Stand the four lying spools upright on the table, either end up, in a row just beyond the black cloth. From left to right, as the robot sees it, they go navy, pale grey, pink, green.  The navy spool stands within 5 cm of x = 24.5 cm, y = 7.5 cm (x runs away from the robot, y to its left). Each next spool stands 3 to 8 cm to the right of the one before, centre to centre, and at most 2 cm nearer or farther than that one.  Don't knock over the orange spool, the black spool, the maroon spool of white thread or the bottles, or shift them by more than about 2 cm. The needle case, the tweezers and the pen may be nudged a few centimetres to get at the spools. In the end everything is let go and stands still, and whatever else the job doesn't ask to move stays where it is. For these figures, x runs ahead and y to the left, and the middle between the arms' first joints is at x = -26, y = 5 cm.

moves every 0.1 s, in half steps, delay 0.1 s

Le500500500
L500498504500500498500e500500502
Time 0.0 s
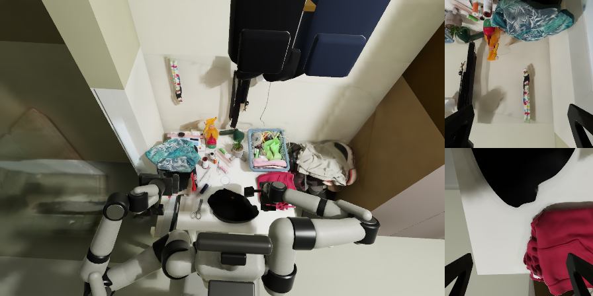C556 R555770361499600500504501600089e609684307 L448705361503563578400500504089e408719271

L496496508502498494500e498502506
L493496514502496490500e498506506
L489490519501494488500e498506510
L487488523501494484500e497506512
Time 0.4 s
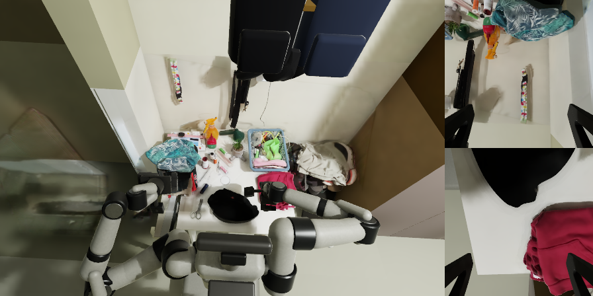C556 R555770361499600500504501600089e609684307 L447705363504563577400505502089e408720272

L481482527503492480500e499508514
L477482531503490478500e499510514
L478482535503490474500e499510518
L476480539503488472500e499512520
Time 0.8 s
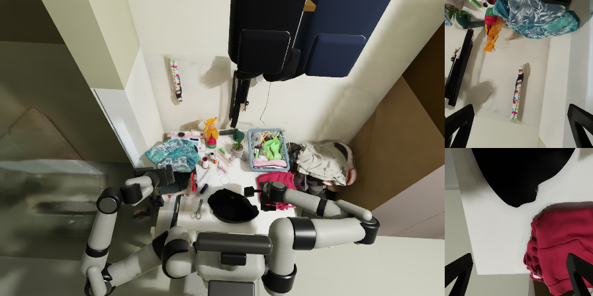C556 R555770361499600500504501600089e609684307 L443703369509562578402519495089e407721275

L472478541503488470500e499512522
L472480545503488468500e499512526
L470482549502488466500e499514528
L472482551502488464500e499514530
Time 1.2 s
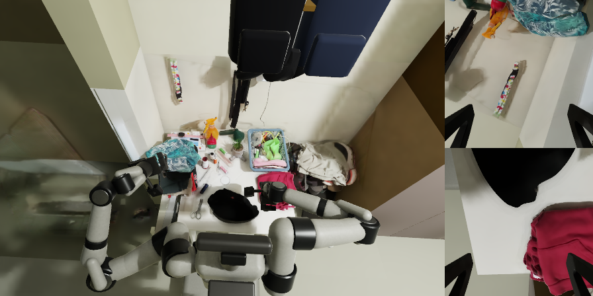C556 R555770361499600500504501600089e609684307 L438701378515560578409540486089e407723280

L473482555502488464500e500514534
L475486559502488464500e500514536
L479488561500488462500e502512540
L485490563498490462500e502510542
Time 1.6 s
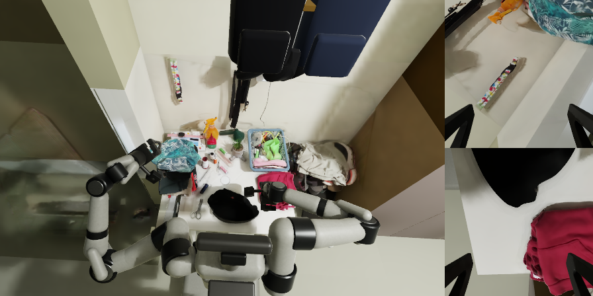C556 R555770361499600500504501600089e609684307 L432700390523557579425562478089e407726287

L489494567496490462500e502508546
L497496570496490462500e504506548
L505498572496492464500e506506552
L515502573494494466500e509502554
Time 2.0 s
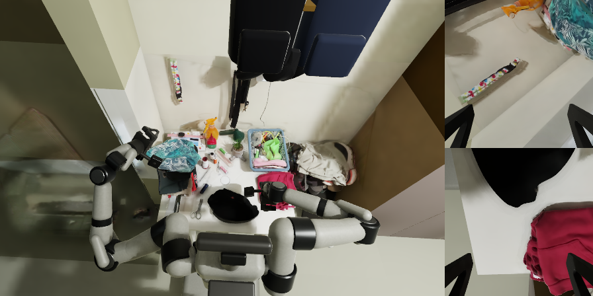C556 R555770361499600500504501600089e609684307 L431702404532554578446578468089e407728296

L526504575492494466500e509498556
L537506574491496468500e511496558
L549510572489498472500e515492559
L561510567487498477500e515490559
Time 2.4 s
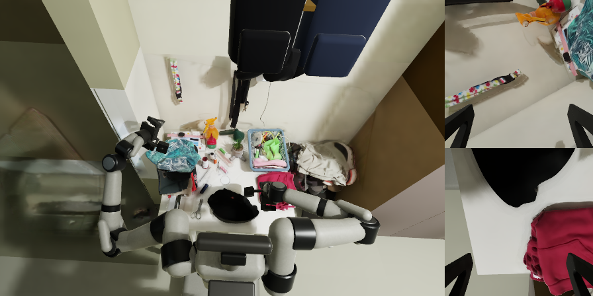C556 R555770361499600500504501600089e609684307 L438707419542553573466584458089e409728307

L573510565487500479500e517486557
L583512560487502483500e519482557
L589514554487502487500e521478555
L598514545486502491500e522476553
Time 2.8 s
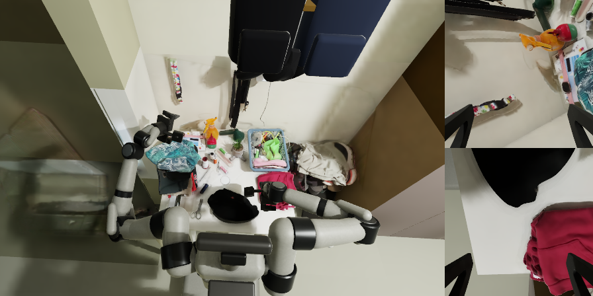C556 R555770361499600500504501600089e609684307 L454714431550557566477582447089e413725318

L602516537486502495500e524472553
L605518527488504499500e524470549
L605520519488504503500e526466547
L603524511488502509500e528464545
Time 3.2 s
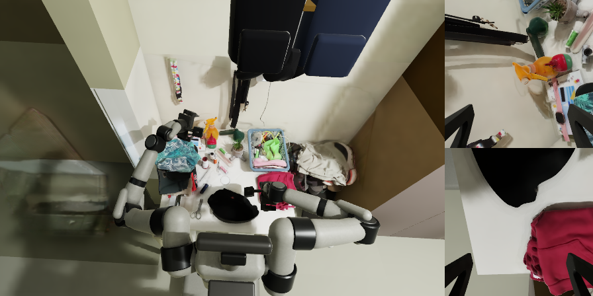C556 R555770361499600500504501600089e609684307 L475722437553564556478574436089e418720328

L600524503490502510500e528462543
L594524498495504512500e528460539
L584530492495504516500e528460535
L574532489497502520500e529460531
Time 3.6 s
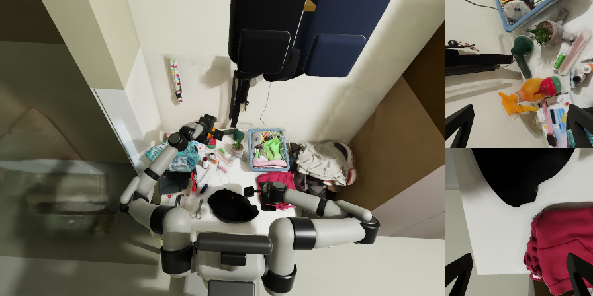C556 R555770361499600500504501600089e609684307 L495731436548574548470565430089e423713336

L567530485499502522500e529458529
L557528481501502522500e527458525
L545528482503502522500e525460521
L531528485505502524500e525460517
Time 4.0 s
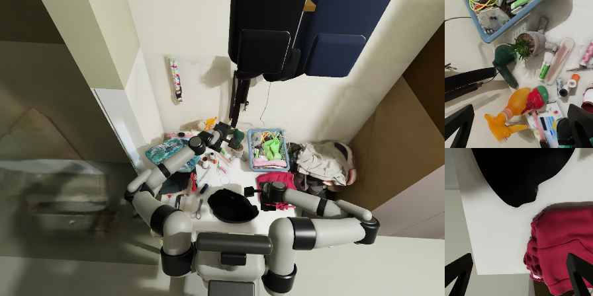C556 R555770361499600500504501600089e609684307 L508741430536583544459556428089e429705341

L523528485507502524500e525462515
L515524485509500524500e523464513
L509520488509500524500e523466511
L504516492509502522500e520468509
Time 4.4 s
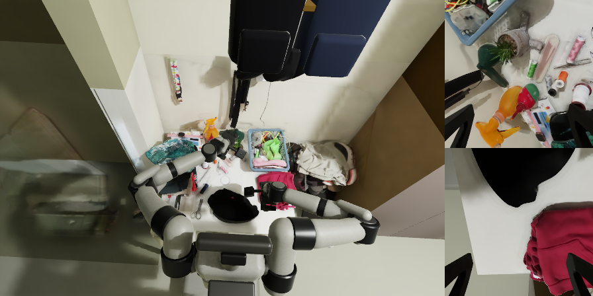C556 R555770361499600500504501600089e609684307 L511750425521587545449549429089e433698344

L500512494511502520500e518468507
L494510496511500520500e516472505
L494508496509502518500e516476505
L494504500509502516500e512478503
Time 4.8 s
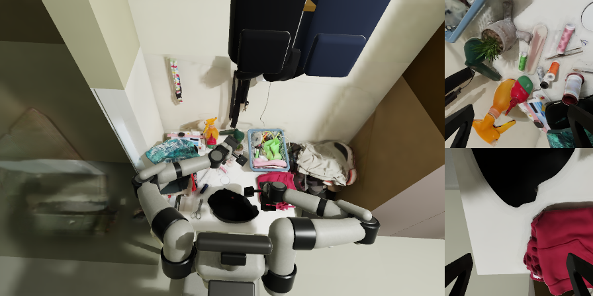C556 R555770361499600500504501600089e609684307 L510755423508587549442544431089e437693345

L492502500509500512500e510482502
L494502500508500510500e508486502
L496498502506502508500e506488502
L500496504504502504500e504492500
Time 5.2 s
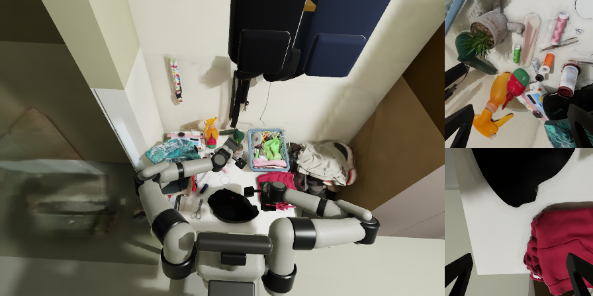C556 R555770361499600500504501600089e609684307 L508756422500586552438541433089e438690346

L502494506e502496500
L502496504
L502498502
L502498502
L502498502
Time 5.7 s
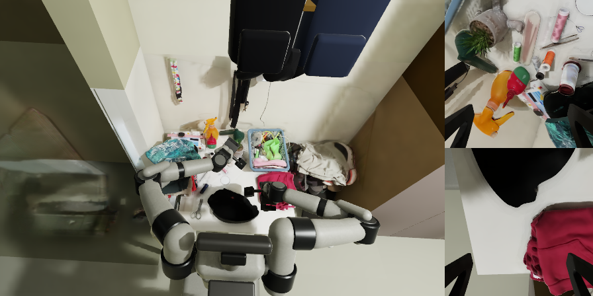C556 R555770361499600500504501600089e609684307 L508756422500585553438541433089e439689346

L502496502
hold
hold
hold
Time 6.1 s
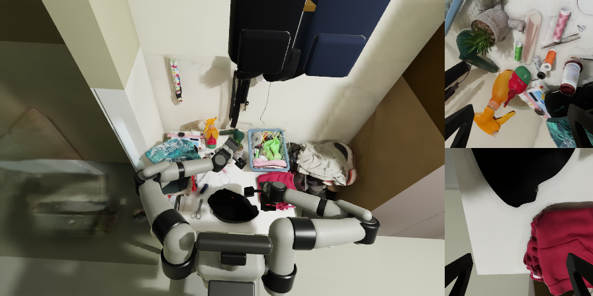C556 R555770361499600500504501600089e609684307 L508756422500585553437541434089e439689346

hold
L500512510500504502491
L501524520498510504491
L506542534496516506469
L508554542494518508474
L510550540494516506486
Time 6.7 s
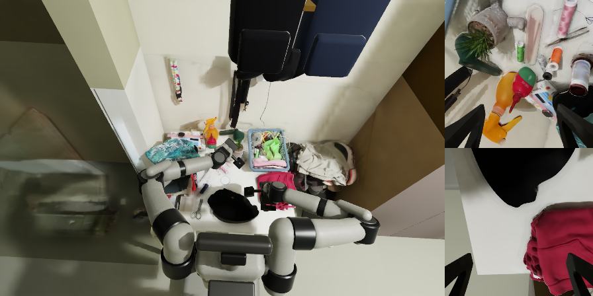C556 R555770361499600500504501600089e609684307 L508761428500585553430538439060e442691347

L510546540496514504483
L506548546496512502483
L504552546494508502491
L500552544494500500500
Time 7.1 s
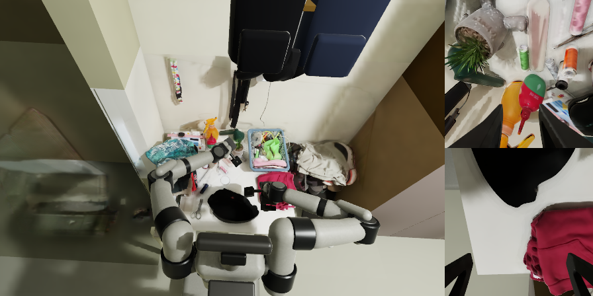C556 R555770361499600500504501600089e609684307 L508771438501586551423533445034e449697350

L502550546494494496500
L502550544494492494500
L500554542496490494500
L504554538496490494500
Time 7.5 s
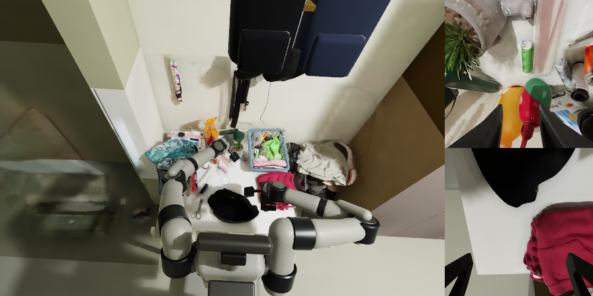C556 R555770361499600500504501600089e609684307 L505780449499587549426532440034e461703353

L507548532494490492500
L519530511496496494500
L526538497498500494500
L516544499
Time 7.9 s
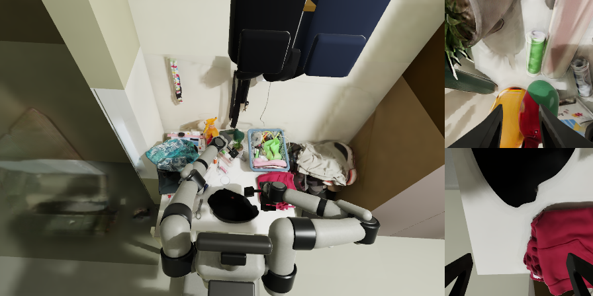C556 R555770361499600500504501600089e609684307 L504787456498587548431534436034e475708355

L510540500500496496500
L510530492
L518520491
L512514495502500498500
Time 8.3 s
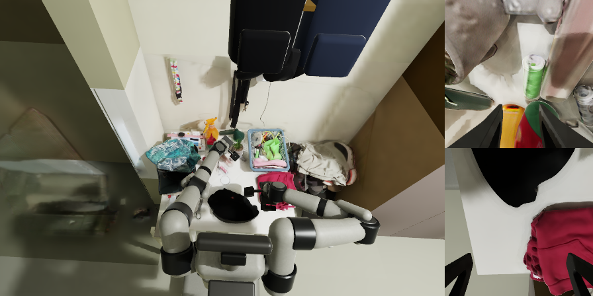C556 R555770361499600500504501600089e609684307 L506794456499587549432535435034e476717353

L510512496
L508512496502500498500
L502508500504500498500
L504512498
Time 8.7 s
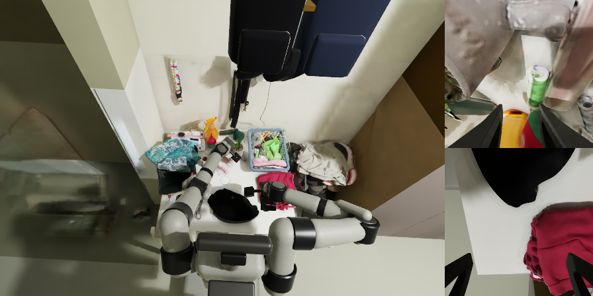C556 R555770361499600500504501600089e609684307 L508795456499586551432537437034e478719353

L504514498502500498500
L502508498
L508502498
hold
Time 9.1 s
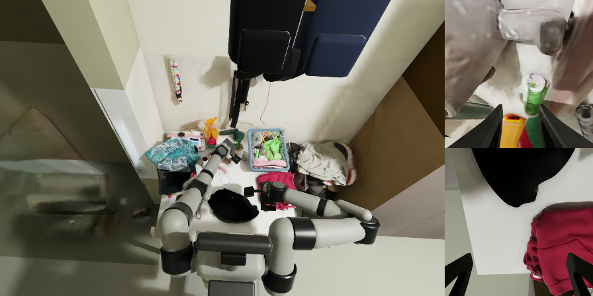C556 R555770361499600500504501600089e609684307 L509798455500586552432537437034e478721352

hold
L500498502
hold
L498498502
hold
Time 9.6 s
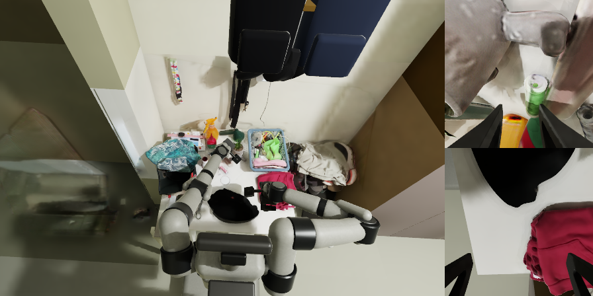C556 R555770361499600500504501600089e609684307 L509797455500585552432538437034e478721352

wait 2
L500502498
L500504498502500500500
L500506496504502502500
L496508494504502504500
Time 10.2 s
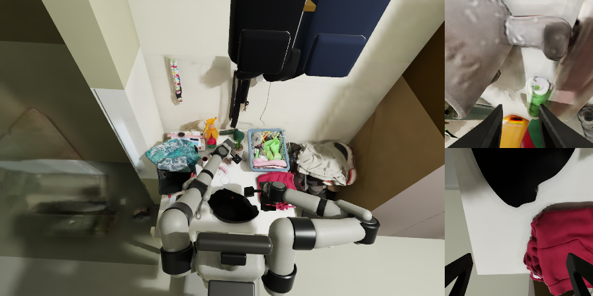C556 R555770361499600500504501600089e609684307 L510797455501585553432539438034e477721352

L494508492502502504496
L492508494502502504500
L494510494502502506500
L496512492
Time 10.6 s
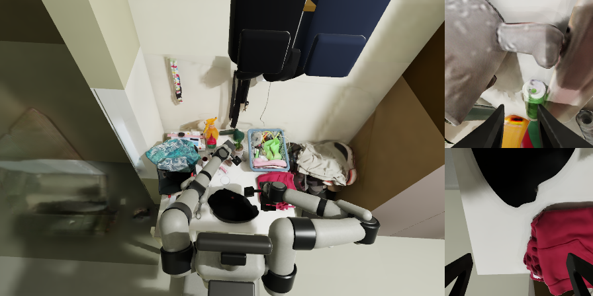C556 R555770361499600500504501600089e609684307 L509798454500583555430539441031e475722351

L500512490502502504500
L498512492
L498516492502500500500
L500516494504500500500
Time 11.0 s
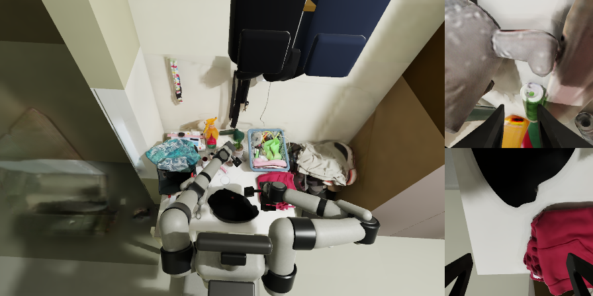C556 R555770361499600500504501600089e609684307 L510799454499582557428540442031e474724350

L500522490504500500500
L500500500
L500500500500500500500
hold
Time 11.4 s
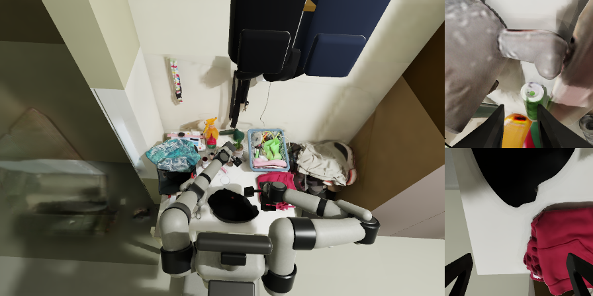C556 R555770361499600500504501600089e609684307 L511798454500580560429543444031e473725350

L500504498
L498504498
L498500498
L496498498
L490504496494496498500
L486508495490492496500
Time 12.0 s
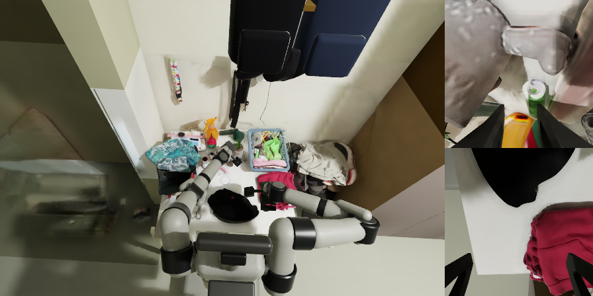C556 R555770361499600500504501600089e609684307 L511798455501580561429543444031e473725350

L486510493486488493500
L490514490484488493500
L498514490488492497500
L506510494496496498500
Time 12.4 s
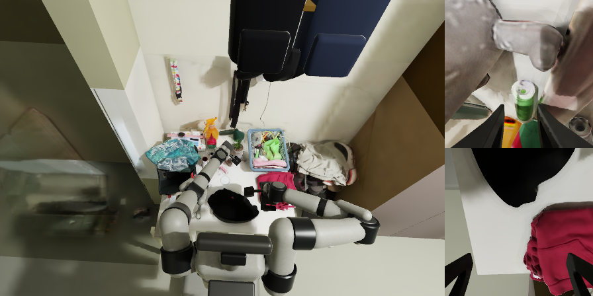C556 R555770361499600500504501600089e609684307 L508800454501584555436543436031e474724350

L508510494
L504514494502500500500
L502514496
L502516494502500500500
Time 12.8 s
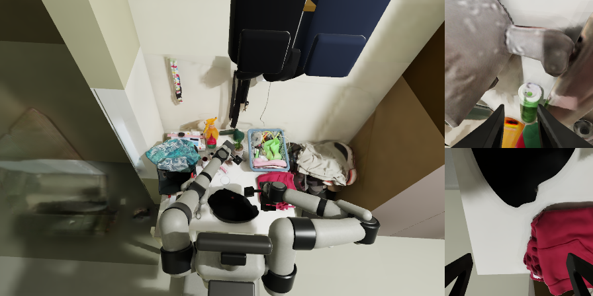C556 R555770361499600500504501600089e609684307 L510799454502583556437544436031e475724351

L506516494502500500500
L506514494504498500500
L506512494504498500500
L504512494
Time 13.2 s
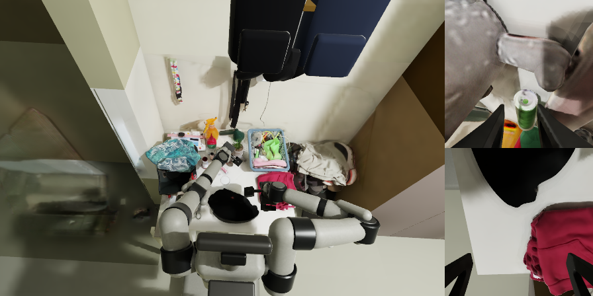C556 R555770361499600500504501600089e609684307 L510802454502582558438546437031e476725350

L500510496
L502504498
L502504496
L500506496
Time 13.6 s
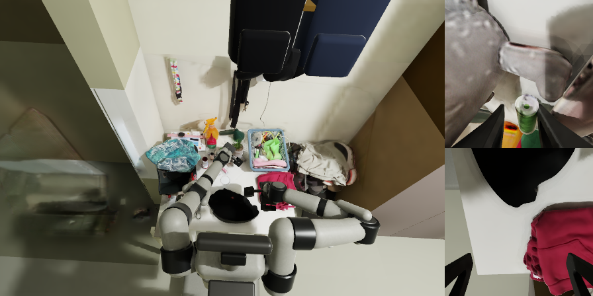C556 R555770361499600500504501600089e609684307 L511802454502581559438547438031e476725350

L498506496
L498506496
L498504498
hold
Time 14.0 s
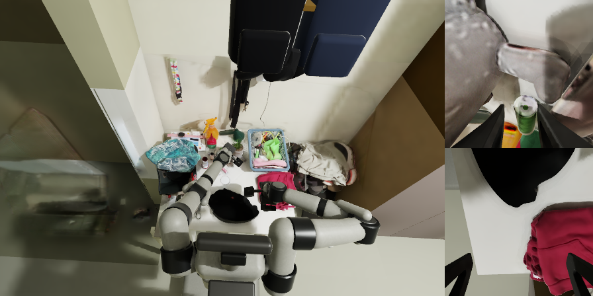C556 R555770361499600500504501600089e609684307 L511802454502581559438547437031e476725350

hold
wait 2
L500502496500502500495
L498504492498502500495
L494508494498500500494
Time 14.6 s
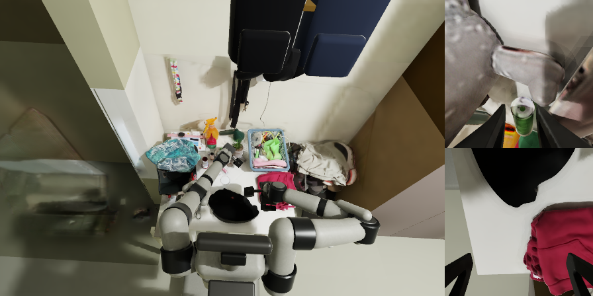C556 R555770361499600500504501600089e609684307 L511803453502581558437546438027e476725350

L494508496
L498506496498500500490
L498502498498498500490
L498502498500498500490
